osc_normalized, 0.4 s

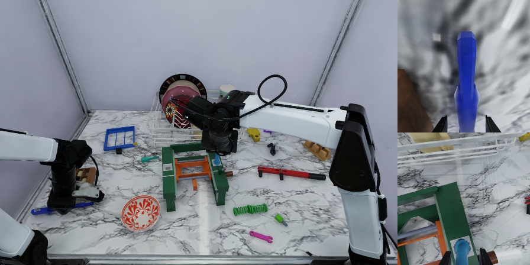R 316 -62 167, 51 -7 -86, -14 -99 0, 26. L 195 428 18, -6 31 -95, -98 -21 -1, 38. Camera -186 11 652, 77 -1 -64, 0 -100 2

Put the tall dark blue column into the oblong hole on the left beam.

[0.000, 0.000, 0.000, 0.000, 0.000, 0.000, 0.42, 0.000, 0.000, 0.000, 0.000, 0.000, 0.000, 1.00]
